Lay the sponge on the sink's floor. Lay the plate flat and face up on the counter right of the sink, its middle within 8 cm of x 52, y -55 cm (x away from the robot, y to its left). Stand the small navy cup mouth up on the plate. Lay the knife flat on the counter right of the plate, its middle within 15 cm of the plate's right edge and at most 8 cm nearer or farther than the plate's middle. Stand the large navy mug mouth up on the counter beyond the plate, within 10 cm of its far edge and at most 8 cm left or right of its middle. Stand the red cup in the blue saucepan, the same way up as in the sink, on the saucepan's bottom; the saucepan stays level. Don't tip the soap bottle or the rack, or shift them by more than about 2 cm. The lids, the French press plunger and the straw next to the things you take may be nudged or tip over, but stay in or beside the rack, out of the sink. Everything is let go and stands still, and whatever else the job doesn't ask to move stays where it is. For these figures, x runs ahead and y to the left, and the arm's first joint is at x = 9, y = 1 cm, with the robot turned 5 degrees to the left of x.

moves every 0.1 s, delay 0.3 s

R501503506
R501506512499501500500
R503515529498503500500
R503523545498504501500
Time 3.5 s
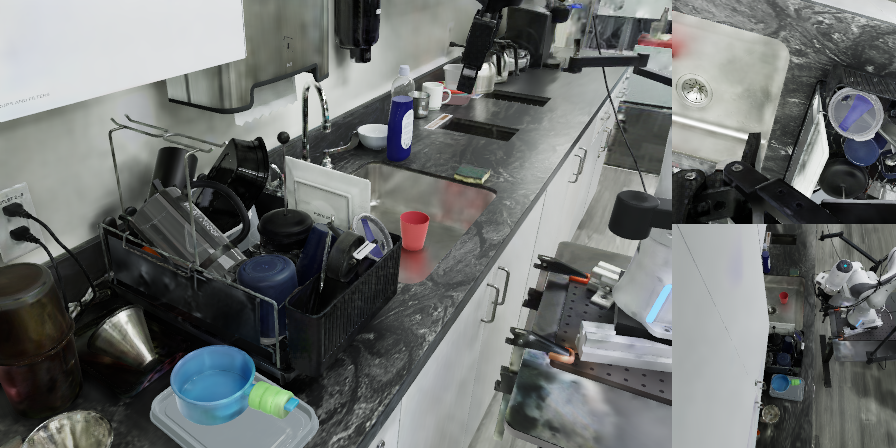C529 R549552446487598517467512406084e676489415

R504533564497505500493
R505539577497505500493
R506543584496505500490
R506545586496505500500
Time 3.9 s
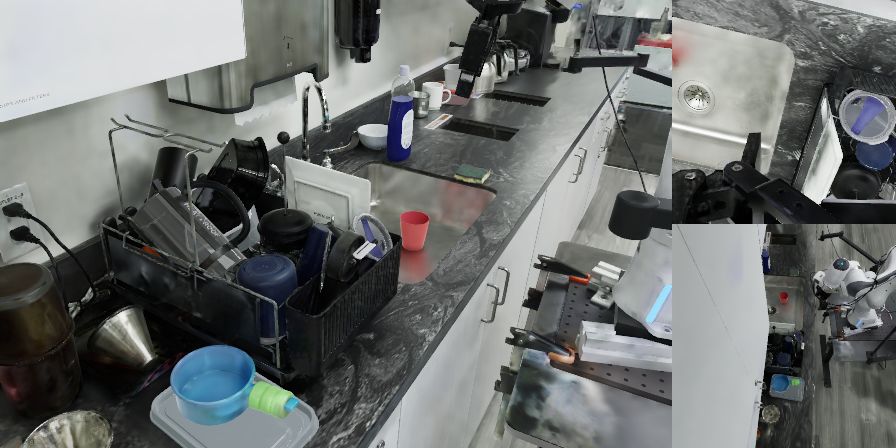C529 R550558455488598514463509408082e674488416

R506546585496506499493
R506546585496506499500
R505546585496506499493
R505545586496505499500
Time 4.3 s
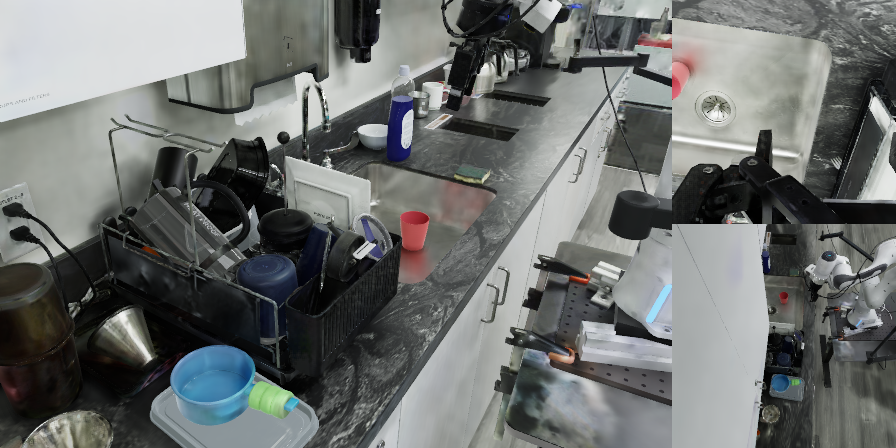C529 R553569476488599511457504410072e668484419

R504544588496505498493
R503544590496505498500
R501544591496506498492
R500546590495506499500
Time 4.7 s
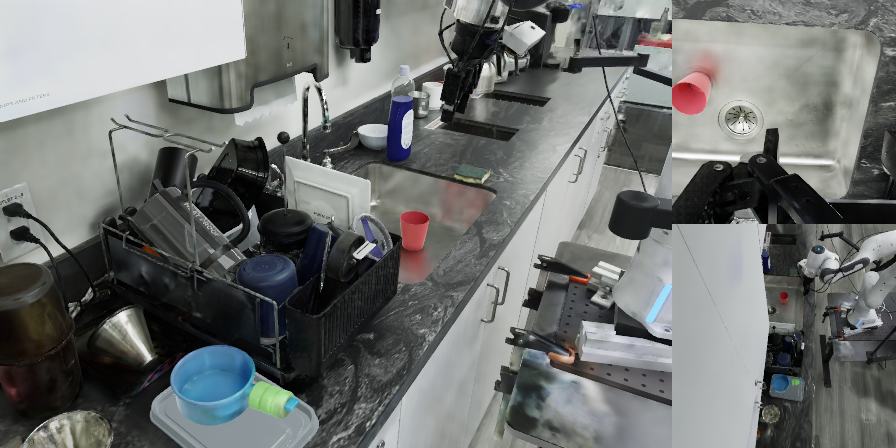C529 R557585502488599506450499414064e653479429

R499547590495506499490
R499549590495506499493
R499554588495506499490
R498559586495506499495
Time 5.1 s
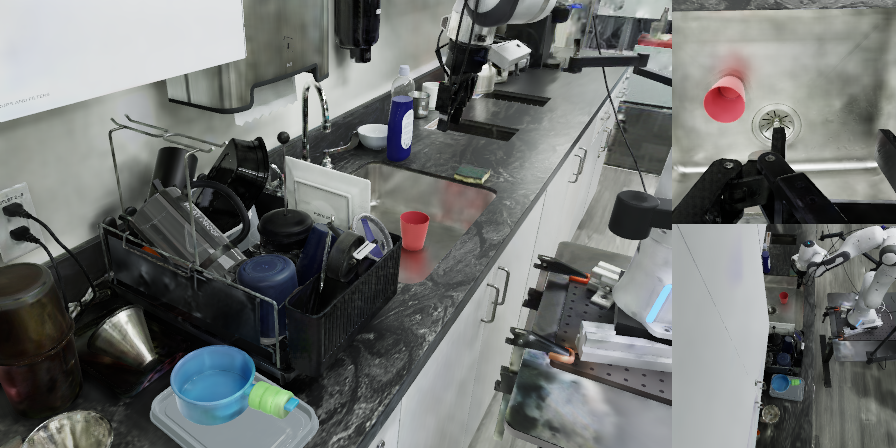C529 R560597526489599502443495418055e635478445

R497568579495506500500
R497574574495506500500
R496582564495506500500
R494586557496506500500
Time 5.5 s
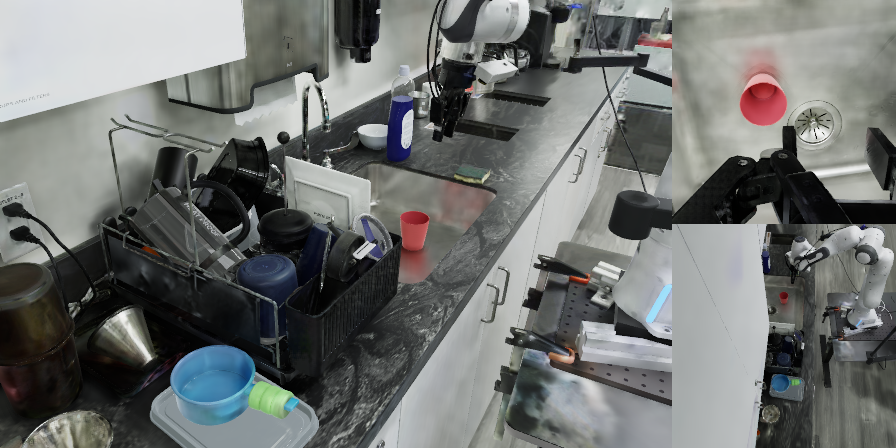C529 R562611546490599497438491422044e620484460

R492588546496505501500
R490588537496505502500
R490578528497504502500
R490567523498503503500
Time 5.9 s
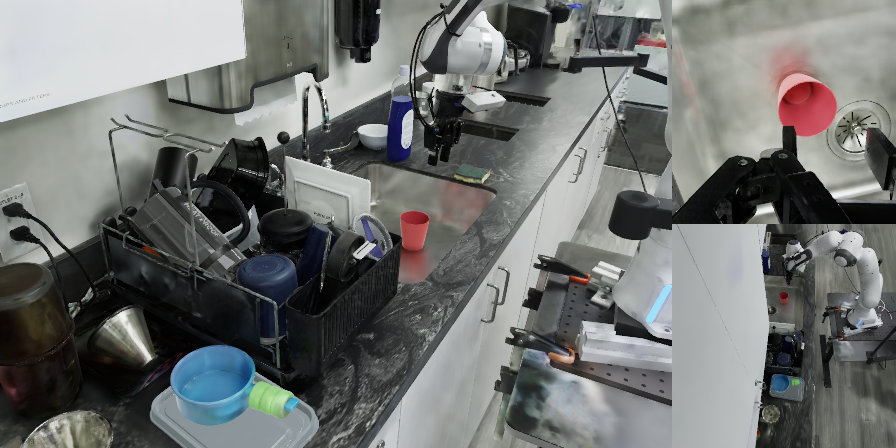C529 R564637563491599492431488428044e605500479

R490547519499502503500
R490531516500502503500
R491515514500501503500
R492505512501501503500
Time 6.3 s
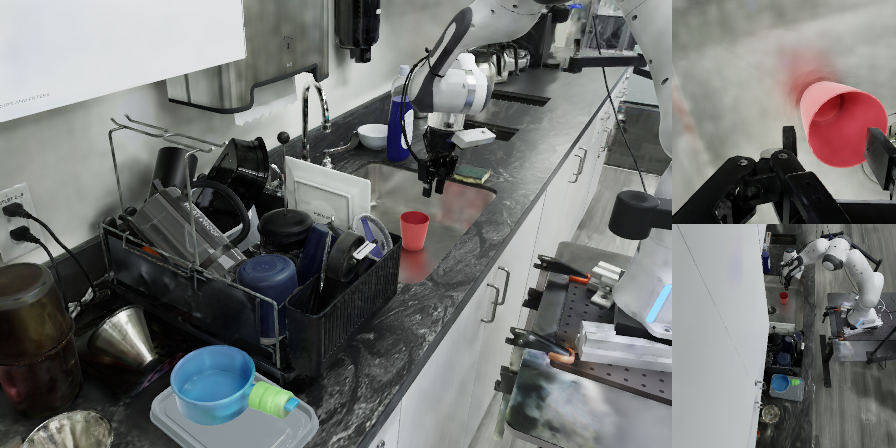C529 R563658567491599489428486432044e599514490

R493500510501500503500
R494498508501501503500
R495499507500501503500
R496499506
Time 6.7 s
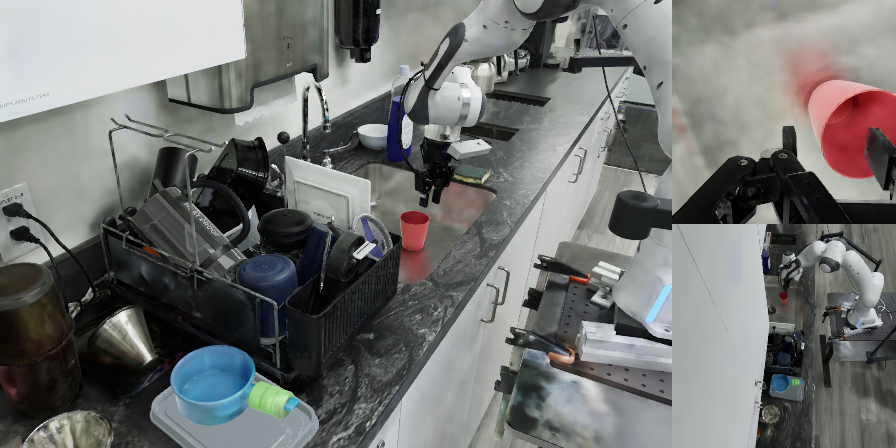C529 R562664568491599488428486432044e598520493

R497500505
R499501504
R499501502
hold
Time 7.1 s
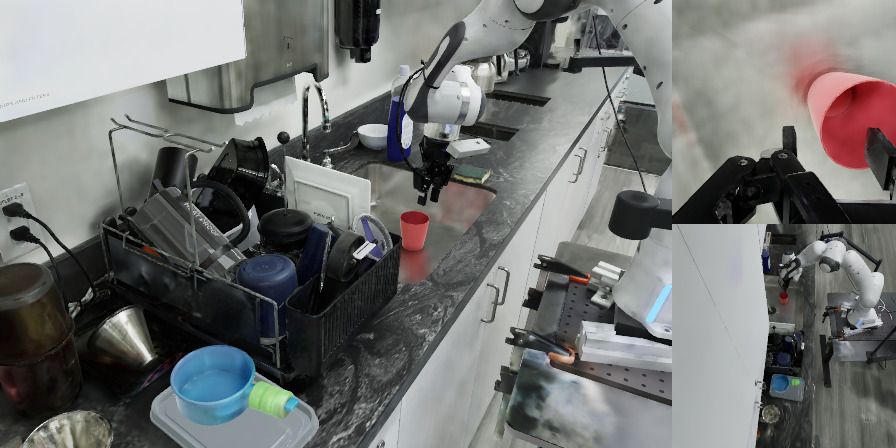C529 R561663570489599489427485433044e598520494

hold
hold
hold
hold
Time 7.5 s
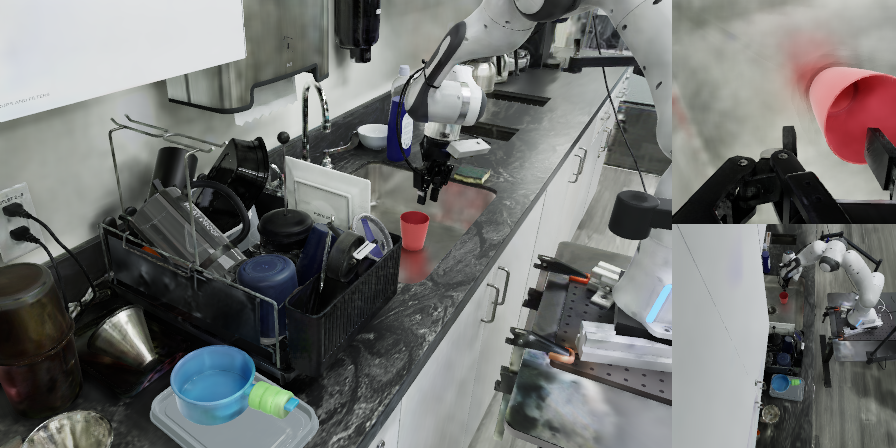C529 R561663571488599489428484433044e598521495

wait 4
R499506498
R498513498
R495528496
R493540497
R493540499
R494535502
R496522505
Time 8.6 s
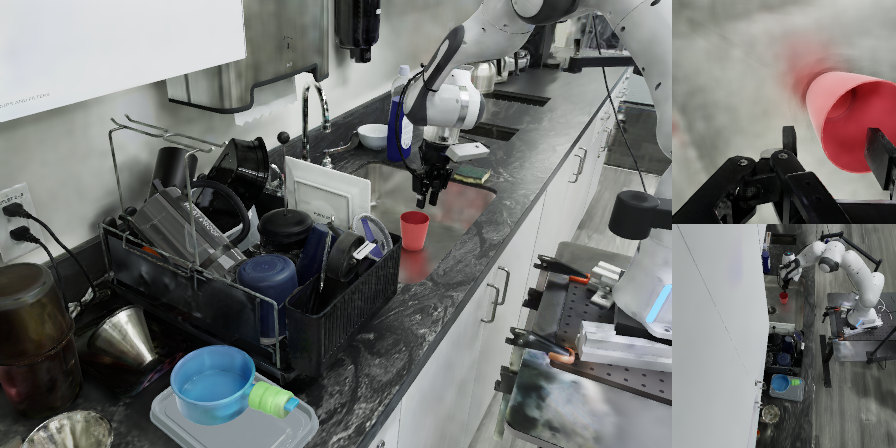C529 R560668569489599487428483433044e597523496

R497510507
R497503507
R498500506
R499500504
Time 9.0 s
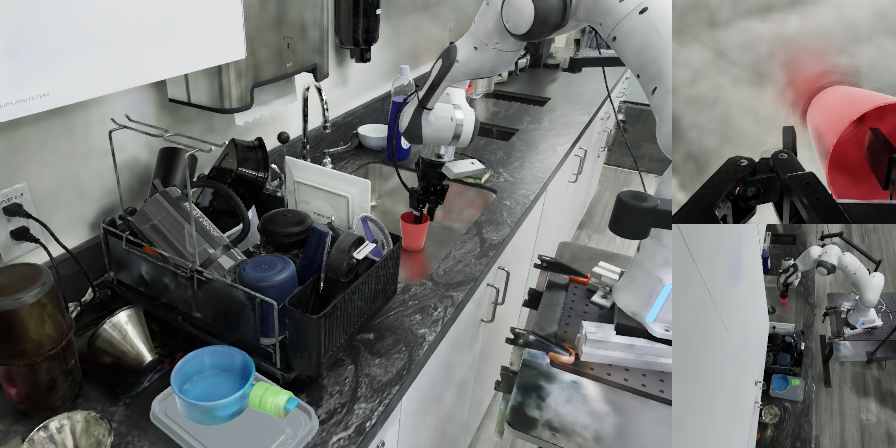C529 R559677567490599487428483433044e596529497

hold
hold
hold
hold
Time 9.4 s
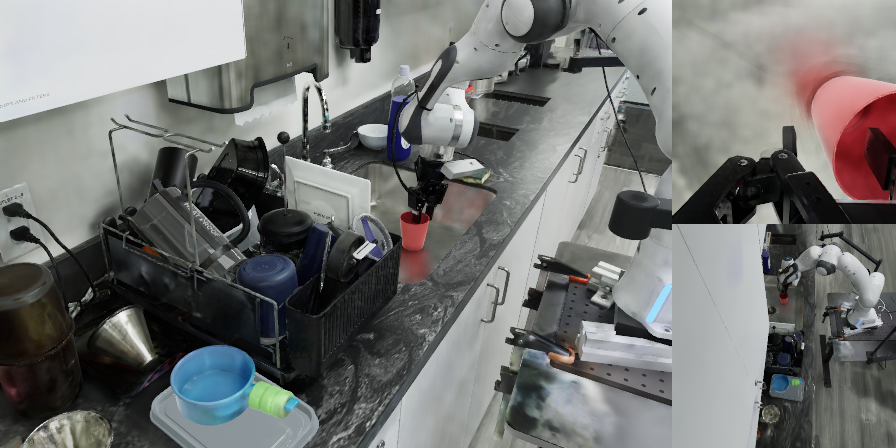C529 R559677569489599488428484433044e596530498

hold
hold
hold
hold
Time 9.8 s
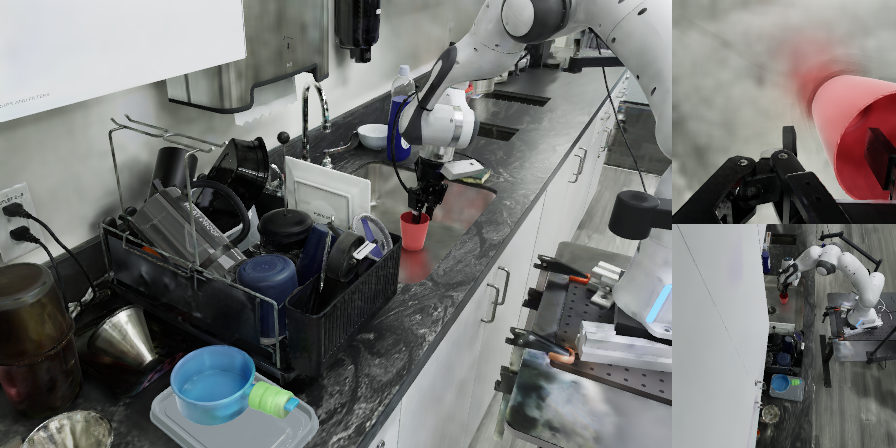C529 R559677569488599489428484433044e596530498

R500500499500499500460
R500500499500499500460
R500500499500500500460
R501500499500500500469
R501500499500500500479
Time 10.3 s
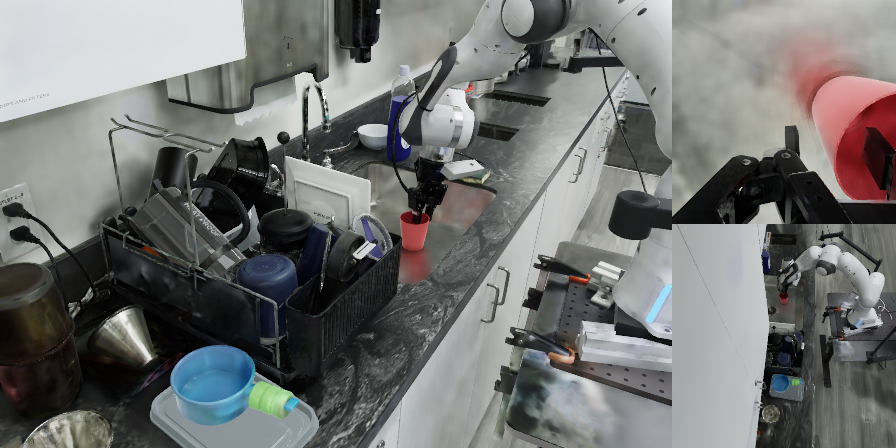C529 R559677569488599489428484433036e596530498

R501500499500500500489
R501500499
R501499500
R500499500
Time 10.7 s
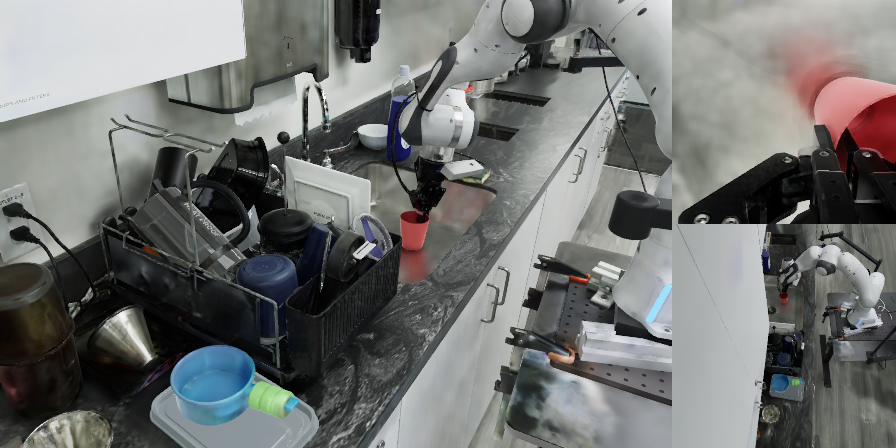C529 R559677569488599489428484432004e596529498

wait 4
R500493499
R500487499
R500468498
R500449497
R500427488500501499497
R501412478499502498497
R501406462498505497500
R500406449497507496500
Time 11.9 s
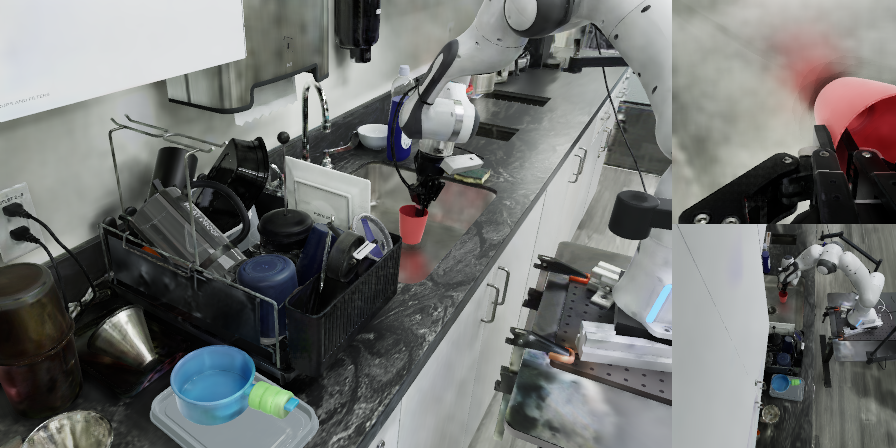C529 R557669571486599491428484432003e597523495

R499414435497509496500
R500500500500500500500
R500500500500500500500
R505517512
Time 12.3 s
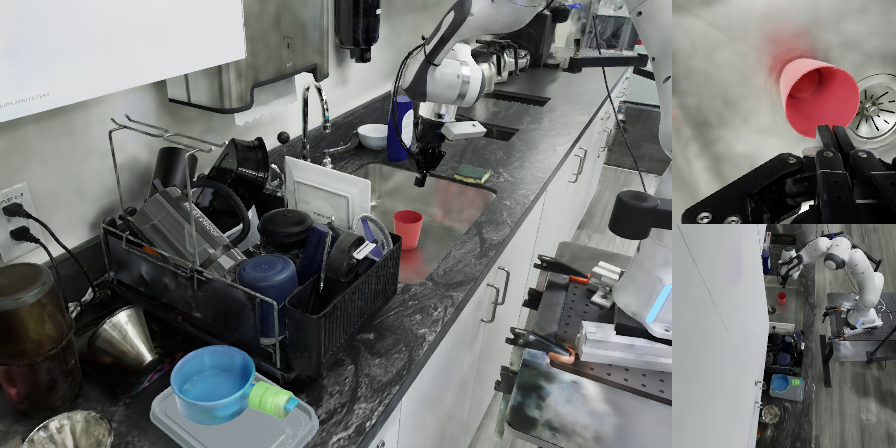C529 R553643564485599492426483435000e601508486

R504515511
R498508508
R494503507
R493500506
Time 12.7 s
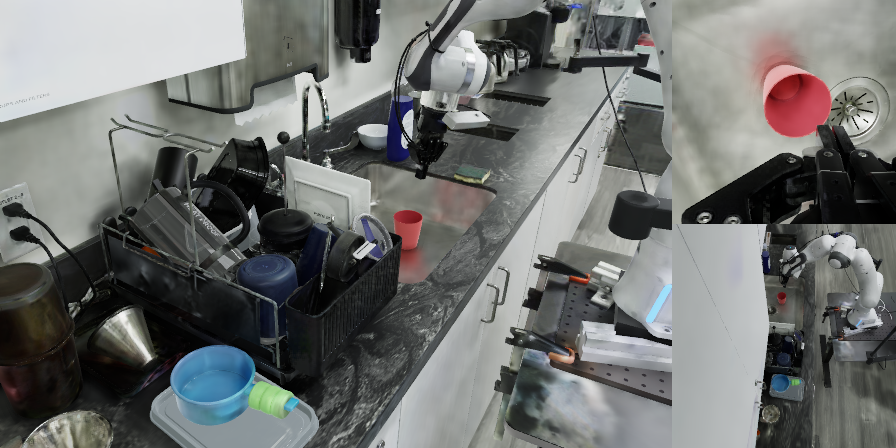C529 R555642562485599492426484435000e602503482

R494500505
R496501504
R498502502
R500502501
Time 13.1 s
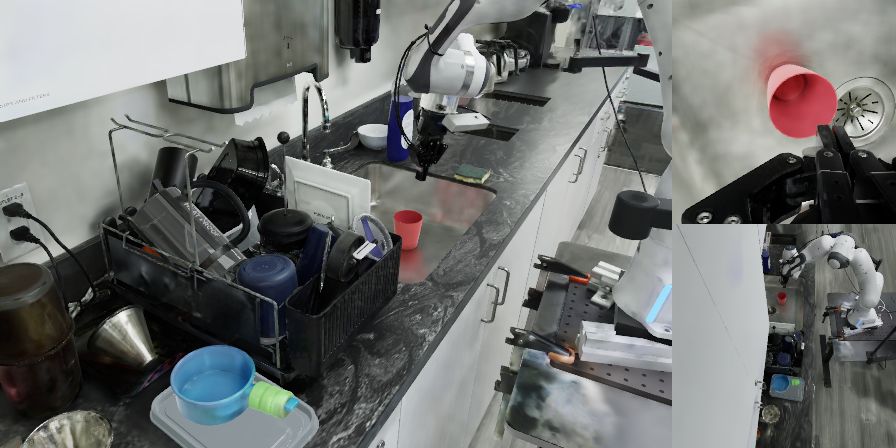C529 R554642563485599492426484435000e602505483

hold
hold
R501499498
R500498498
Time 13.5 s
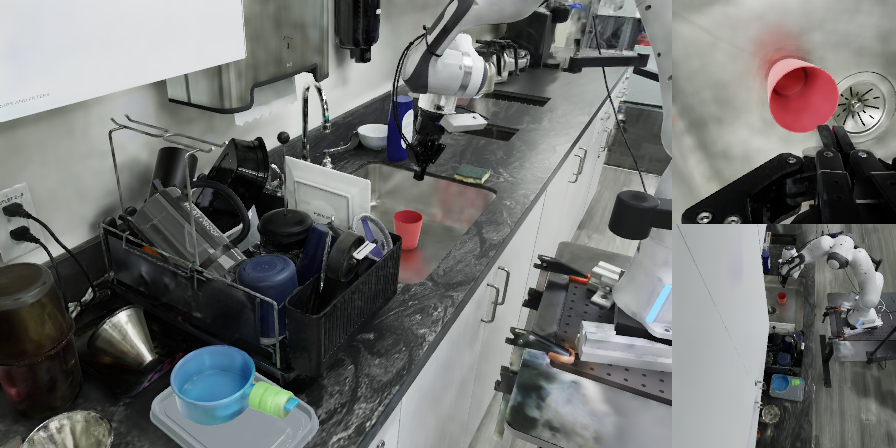C529 R553643564485599493426484435000e601505484

R500498498
R500498498
R500499498
hold
hold
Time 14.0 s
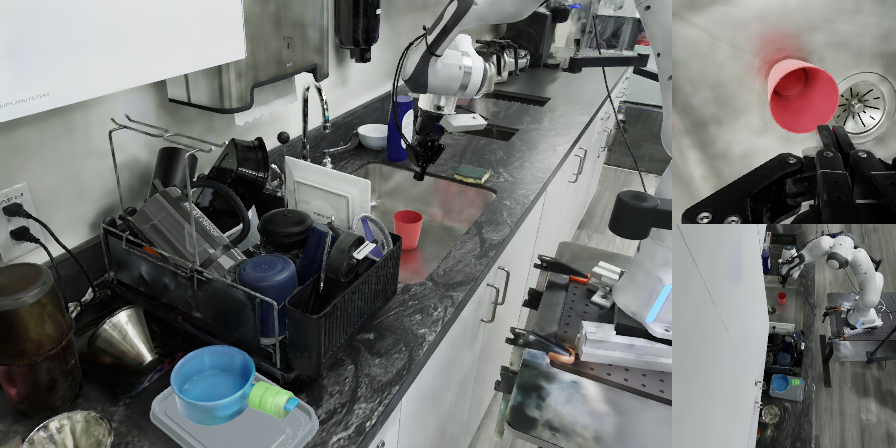C529 R553643564485599492426483435000e601506484

R502505501500500500514
R502511503500500499506
R505530509499499499520
R506548516499498498512
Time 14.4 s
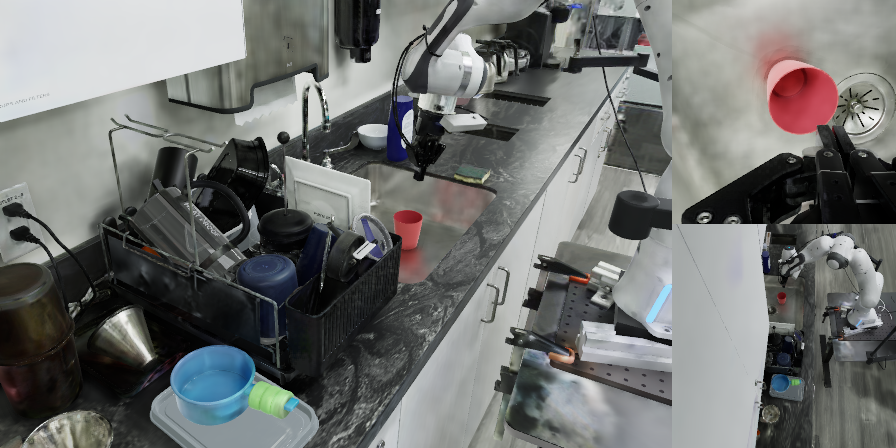C529 R553643564485599492426483435004e601506485

R506566521499496498535
R505579525499496497526
R501577521500496498517
R496571517501497499509
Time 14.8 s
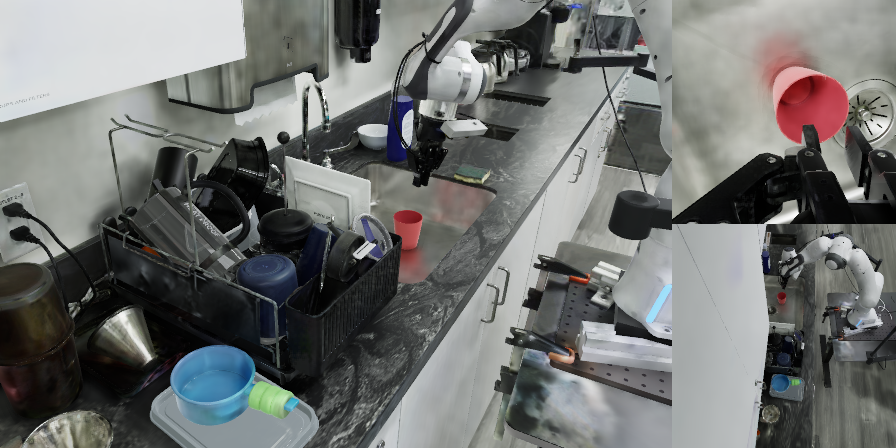C529 R555652565486599490426483435027e600512489

R493553513502497500500
R491537511503498501500
R492520510504498501500
R494509510504498501500
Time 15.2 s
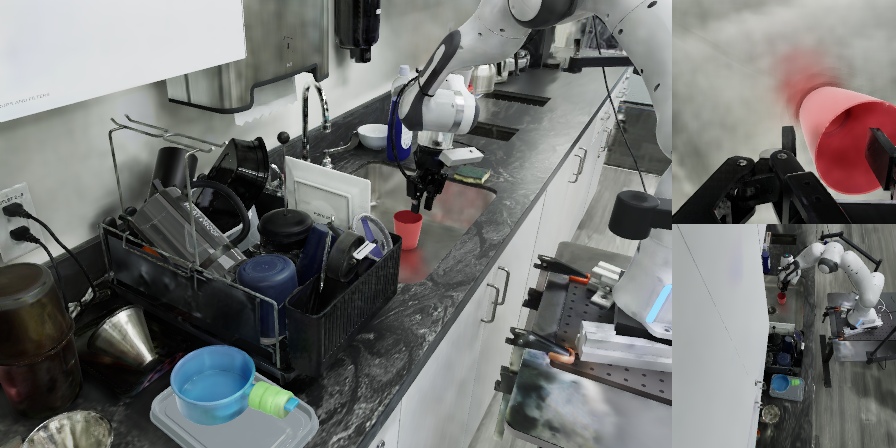C529 R557672567489598486427483434045e597525496

R496504509504499501500
R498503508503499501500
R499504507503499501500
R499504506503499500500
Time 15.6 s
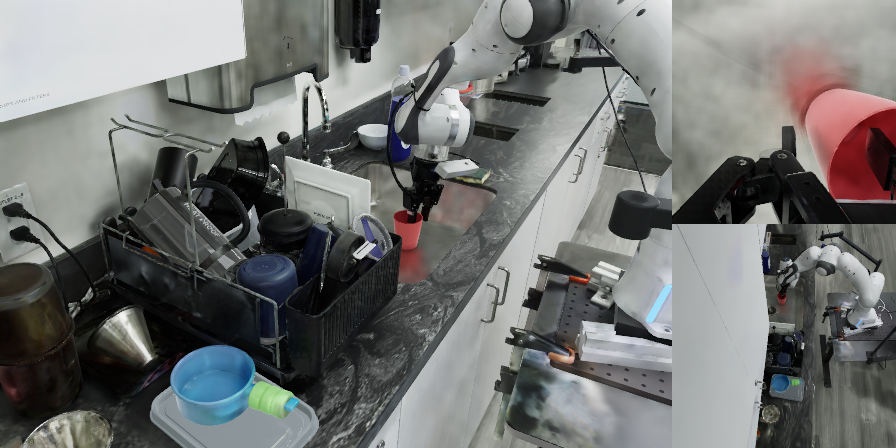C529 R555677568489598486427483434045e596531498

R499504504
R499504503
R499502501
hold
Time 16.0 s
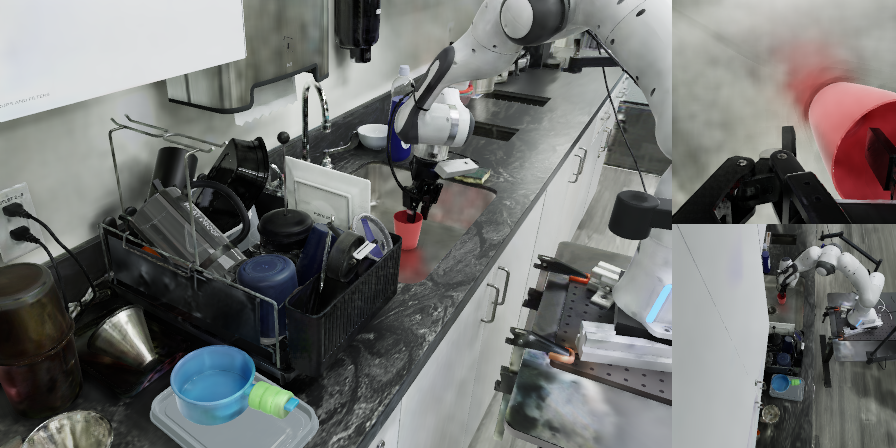C529 R555677570489599488427484433045e596531498

hold
hold
hold
hold
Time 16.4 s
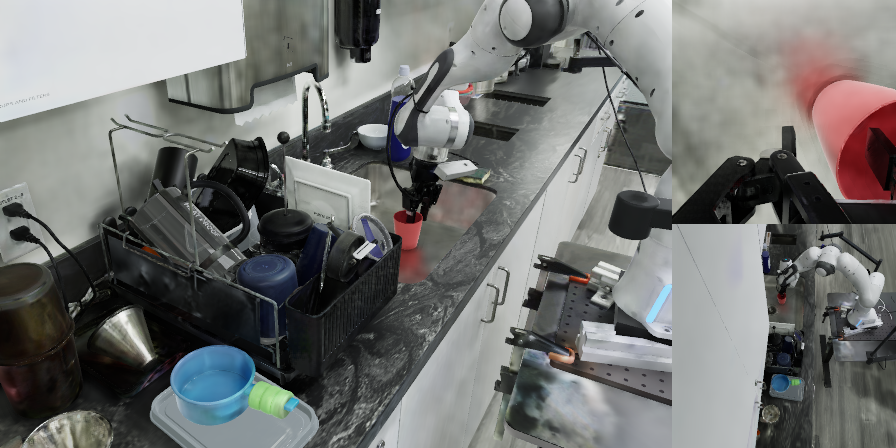C529 R555677570489599489428484433045e595532498

R500500499500500500460
R500500499500500500460
R501500499500500500460
R501500499500500500469
R501500500500500500479
R501500499500500500489
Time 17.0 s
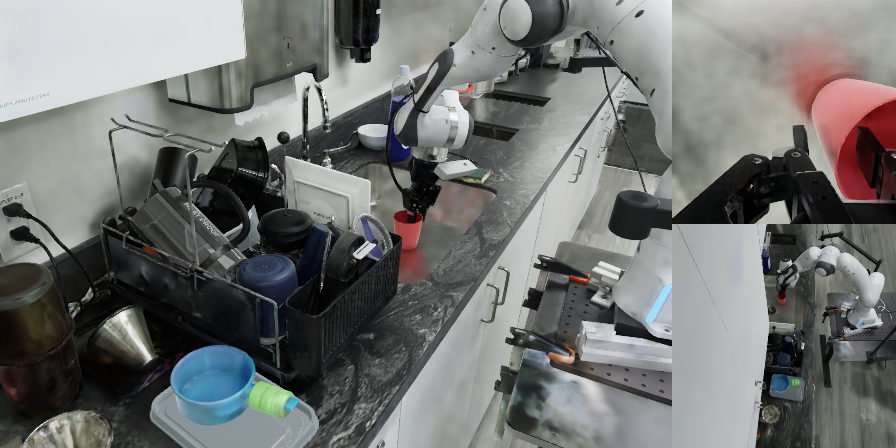C529 R555677570489599489428484433022e595532498

hold
hold
hold
hold
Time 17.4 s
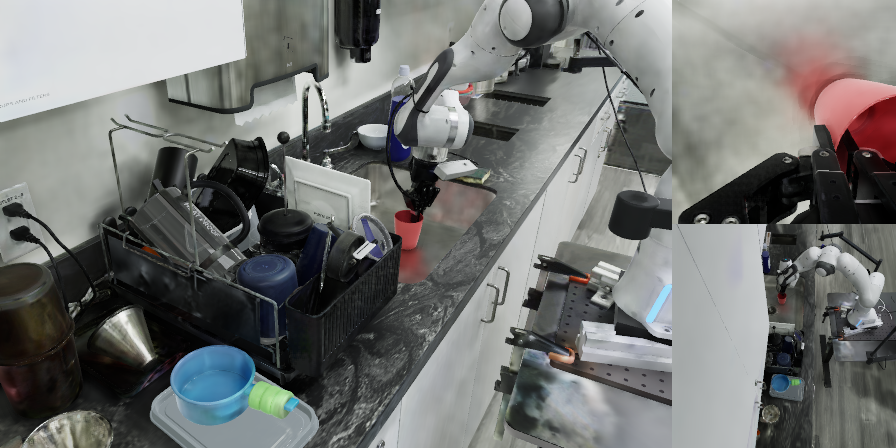C529 R555677570489599489428484433004e595531498

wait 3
R501493500
R501486500
R500467499
R500449498
R500427490499501499497
R501411479498502499497
R501405463497505498497
R502405450497507498497
R502412436497509497497
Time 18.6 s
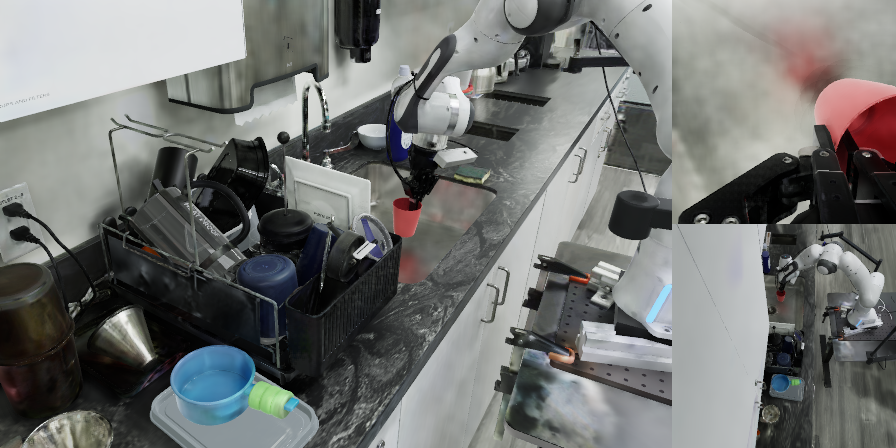C529 R553663572486599492428484432004e597522493

R502419427497510496497
R503425421497511496497
R503428419497512496497
R504430419497513497497
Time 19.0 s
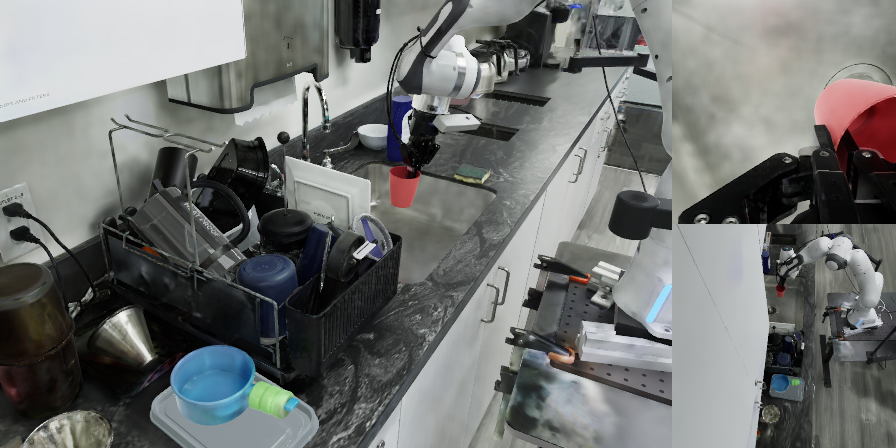C529 R548638560485599492424483437004e601503480

R504430421497513497497
R504430422498513498497
R504429424498513498497
R505430424498513498497
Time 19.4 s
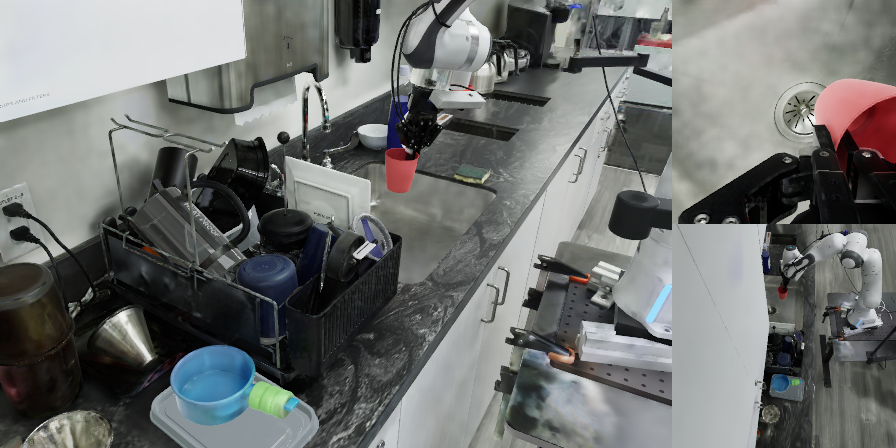C529 R544619539485599493417483446004e611489464

R504430425499513497497
R503432426499513497497
R501434427500513497497
R498439427500514497497
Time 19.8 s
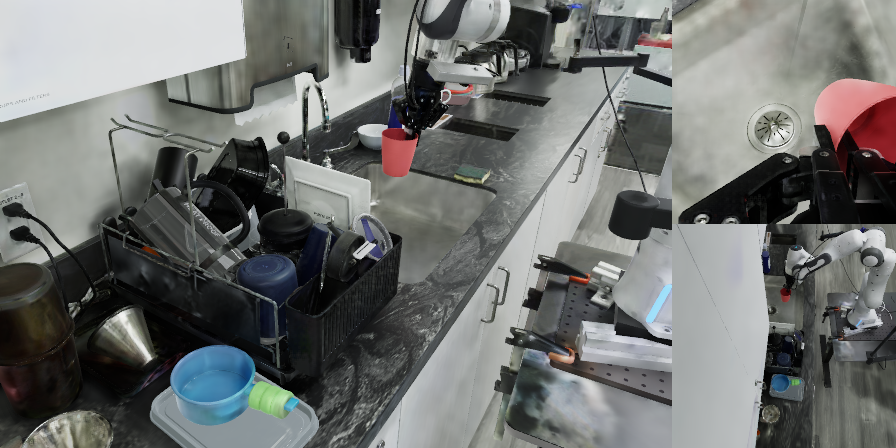C529 R541602521484598493412482455004e623480450

R495444427501515497497
R490453426501516496497
R485459426501516496497
R479469426501517496497
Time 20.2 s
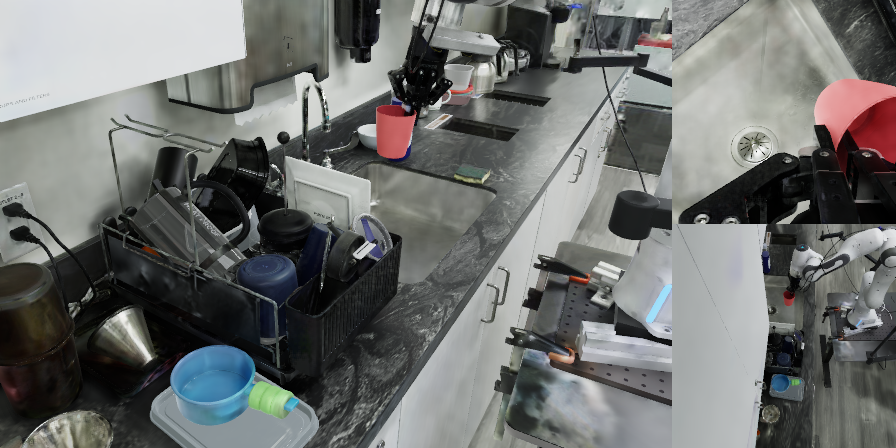C529 R535581496482598493407481467004e639477437

R475476428502517496497
R468485430502517496497
R463490431501518496497
R457497434501518496497
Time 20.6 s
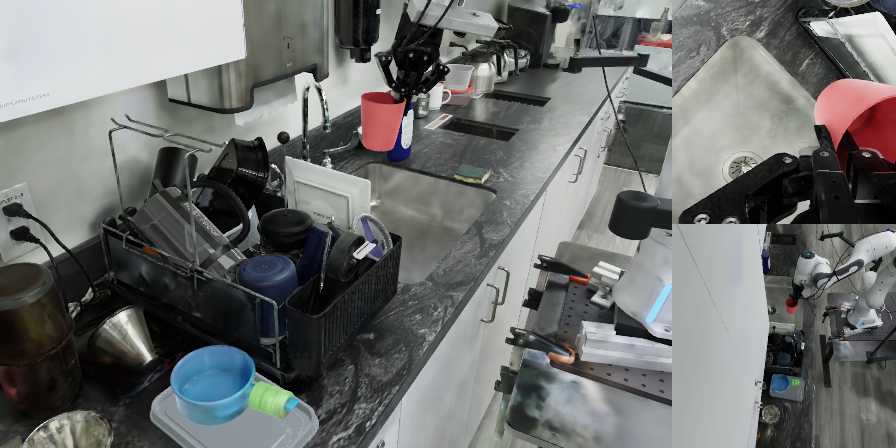C529 R526571471481598495404480481004e645477430

R451503436501518496497
R445507438501517496497
R440510438501517497497
R437510438501517498497
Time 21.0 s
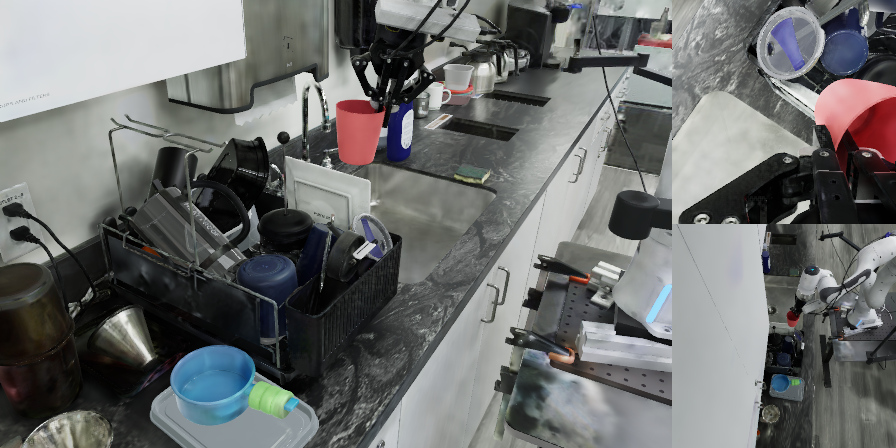C529 R515569447482598498402482495004e641478428

R436510437501517498497
R435510436501517498497
R435509435500518498497
R435514436500518498497
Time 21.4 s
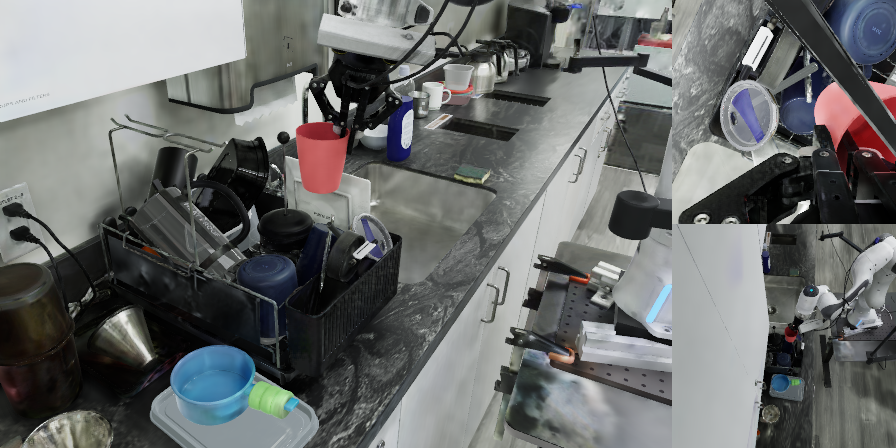C529 R500573426483599501402483509004e627479430

R437519438500518497497
R441532446501516497497
R445543454501515497497
R453560468502513498497
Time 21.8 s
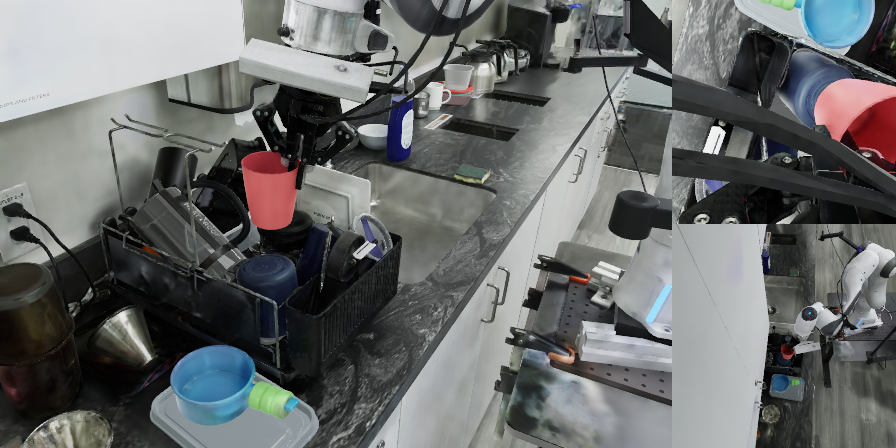C529 R484577404482598502404482523004e608484433

R460571480502511498497
R468577492502508499497
R472578498502506500497
R477568503502505501497
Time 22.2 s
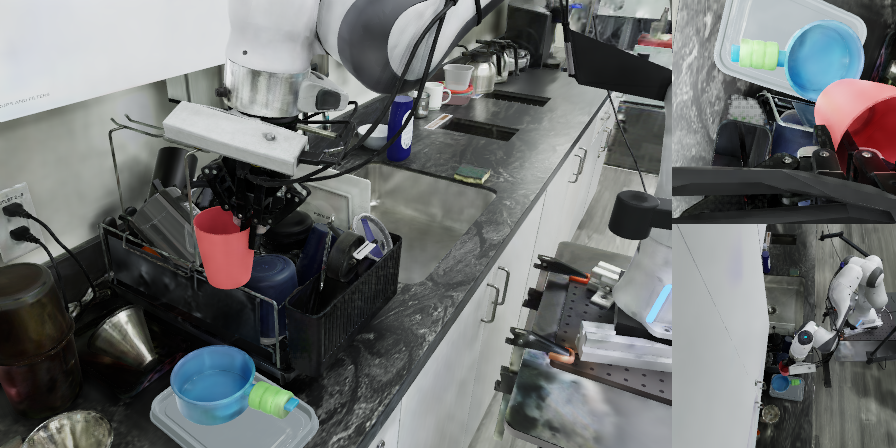C529 R473593390486599503406485532004e590494432

R480557504503504502497
R482538504503504502497
R484523504503504503497
R486508504503503503497
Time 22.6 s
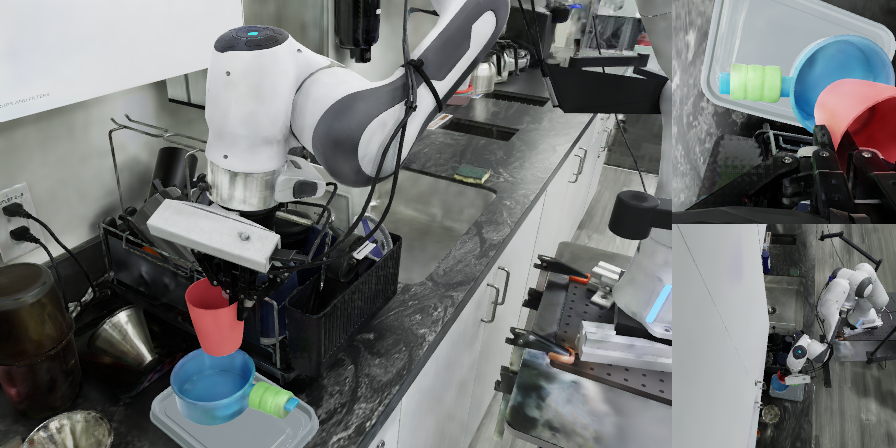C529 R469617388488599503407487534004e579505431

R487500506503503503497
R488496506503503503497
R489495507503503502497
R490496507503503502497
